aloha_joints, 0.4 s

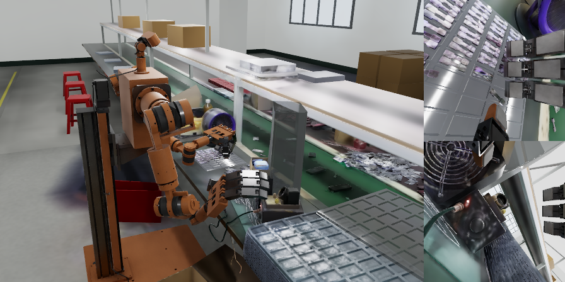R joints 101 -81 -141 -57 -114 130 150, 328 -435 143, 94 -1 -33, 0 100 -2, 114, tips -129 -30 147, -226 -162 111, -205 -196 107, -177 -221 95. L joints -108 -92 -25 68 -103 88 -91, 503 206 26, -8 1 -100, 29 96 -2, 29, tips -132 64 125, -125 98 123, -101 124 123, -78 149 112. Camera -330 -1656 860, 35 87 -34, 93 -37 0
[-1.887, -1.608, -0.439, 1.191, -1.805, 1.533, -1.590, 0.24, -0.132, 0.064, 0.125, -0.125, 0.098, 0.123, -0.101, 0.124, 0.123, -0.078, 0.149, 0.112, 1.754, -1.406, -2.455, -0.994, -1.996, 2.262, 2.618, 1.00, -0.129, -0.030, 0.147, -0.226, -0.162, 0.111, -0.205, -0.196, 0.107, -0.177, -0.221, 0.095]

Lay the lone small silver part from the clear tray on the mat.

[-1.887, -1.616, -0.439, 1.175, -1.801, 1.534, -1.593, 0.23, -0.132, 0.064, 0.125, -0.126, 0.098, 0.123, -0.101, 0.123, 0.123, -0.077, 0.148, 0.112, 1.754, -1.406, -2.455, -0.994, -1.996, 2.262, 2.618, 1.00, -0.129, -0.030, 0.147, -0.226, -0.162, 0.112, -0.204, -0.195, 0.108, -0.176, -0.221, 0.095]
